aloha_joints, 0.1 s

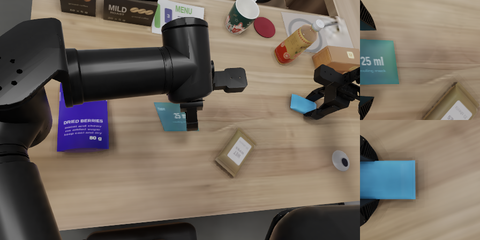R joints -50 -71 58 -83 2 29 76, 444 -512 10, 1 5 -100, 93 -37 -1, 52. L joints -86 21 -90 -102 57 69 -26, 409 -55 51, 0 -32 -95, -100 0 0, 94. Camera 151 201 724, 31 -30 -90, -9 -95 29
[-1.507, 0.361, -1.577, -1.779, 0.999, 1.204, -0.447, 1.00, -0.868, -1.238, 1.009, -1.455, 0.038, 0.512, 1.320, 0.55]

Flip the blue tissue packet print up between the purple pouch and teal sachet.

[-1.513, 0.419, -1.565, -1.824, 0.991, 1.153, -0.452, 1.00, -0.891, -1.268, 0.996, -1.505, 0.030, 0.537, 1.355, 0.41]
